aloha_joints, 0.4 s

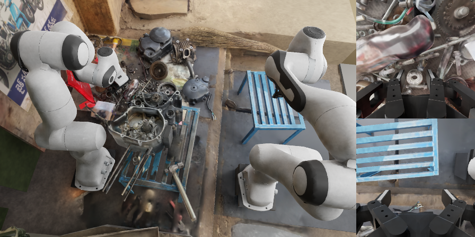R joints 1 -40 0 -153 1 112 45, 333 -391 318, 0 1 -100, -100 -1 0, 85. L joints 4 16 -6 -152 10 168 71, 412 371 23, 0 0 -100, -80 60 0, 37. Camera -282 -17 1219, 42 3 -91, 11 -99 2
[0.076, 0.281, -0.111, -2.655, 0.166, 2.932, 1.239, 0.44, 0.017, -0.697, 0.007, -2.666, 0.013, 1.963, 0.790, 1.00]

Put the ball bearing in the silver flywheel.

[0.080, 0.281, -0.114, -2.654, 0.163, 2.931, 1.243, 0.01, 0.017, -0.697, 0.007, -2.666, 0.013, 1.963, 0.790, 1.00]
